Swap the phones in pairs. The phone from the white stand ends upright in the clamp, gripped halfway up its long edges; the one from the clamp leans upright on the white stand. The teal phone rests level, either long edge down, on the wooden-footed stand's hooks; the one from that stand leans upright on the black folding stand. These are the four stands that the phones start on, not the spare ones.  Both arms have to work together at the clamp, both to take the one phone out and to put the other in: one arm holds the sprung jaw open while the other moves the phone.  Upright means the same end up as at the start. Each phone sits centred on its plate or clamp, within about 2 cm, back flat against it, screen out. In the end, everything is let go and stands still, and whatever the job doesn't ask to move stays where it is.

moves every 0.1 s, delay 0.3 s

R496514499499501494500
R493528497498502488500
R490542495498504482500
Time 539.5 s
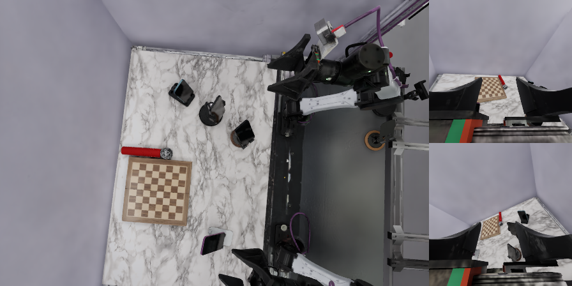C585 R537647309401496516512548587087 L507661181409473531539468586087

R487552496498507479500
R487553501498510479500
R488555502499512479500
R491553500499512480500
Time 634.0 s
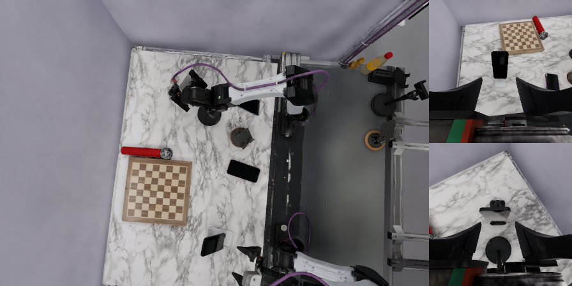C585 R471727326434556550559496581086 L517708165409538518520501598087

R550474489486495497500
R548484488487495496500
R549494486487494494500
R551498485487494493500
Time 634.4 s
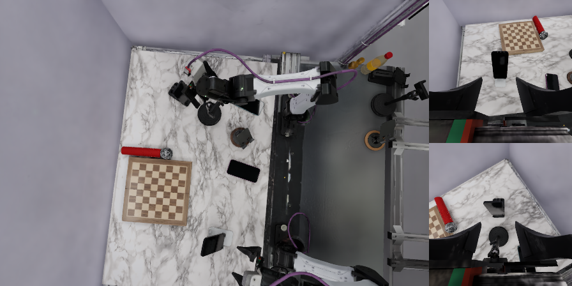C585 R484710324429556543556508582086 L517708165409538518520501598087

R552498486488494493500
R552502485488494493500
R553508484489494492500
R552514484489494491500
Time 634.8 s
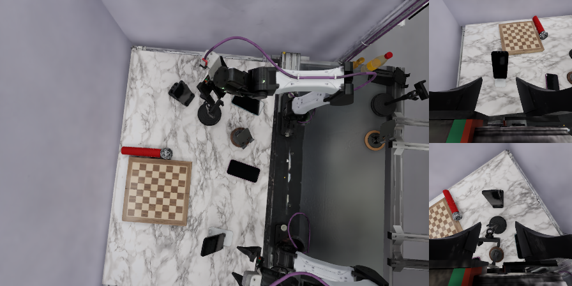C585 R495706322429561536555515583086 L517708165409538518520501598087

R550521484489494489500
R548525484490494489500
R546529484491494488500
R543533485492494487500
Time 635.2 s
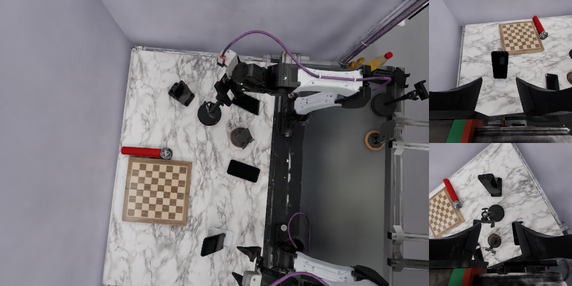C585 R510706320431566529553519583086 L517708165409538518520501598087

R539535487493494487500
R537538489494494487500
R535541490495493486500
R533541491496493486500
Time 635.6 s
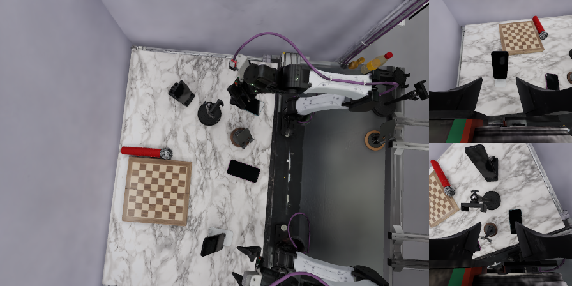C585 R523713317437574523553520582086 L517708165409538518520501598087

R530541491497492486500
R529542492498492486500
R528542494498492486500
R528541495498492486500
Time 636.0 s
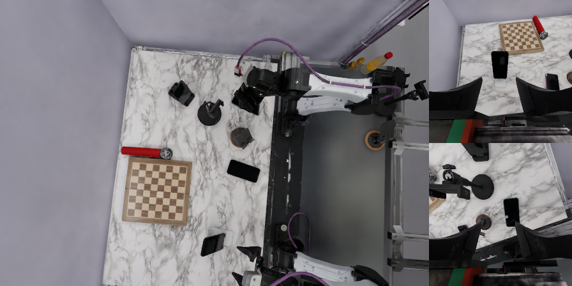C585 R534727316448583518554516583086 L517708165409538518520501598087

R527540496499492486500
R524537496499492488500
R520532496499492490500
R515526498500493492500
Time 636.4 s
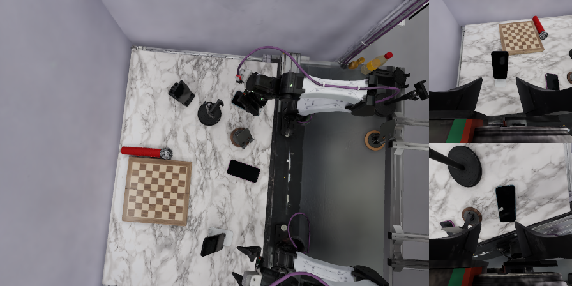C585 R541739315459590516553509584086 L517708165409538518520501598087

R508516498500494496500
R507513498500494496500
R507511498500495497500
R509513498499495496500
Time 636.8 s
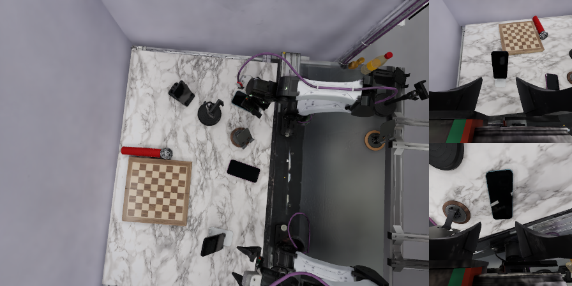C585 R548749315468594514550504587086 L517708165409538518520501598087

R509512499499496496500
R508511499499496496500
R507509498499496496500
R507509498499496496500
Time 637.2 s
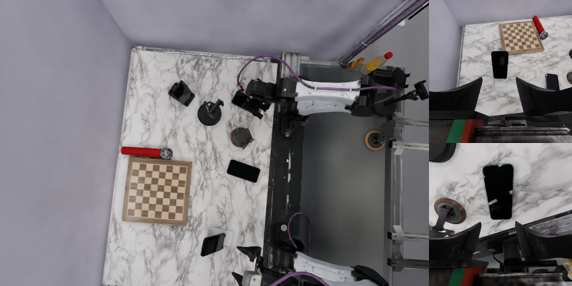C585 R550752315471595514548502588086 L517708165409538518520501598087

R507509498500496496500
R506508498500496497500
R505506498499496497500
R504504498499497498500
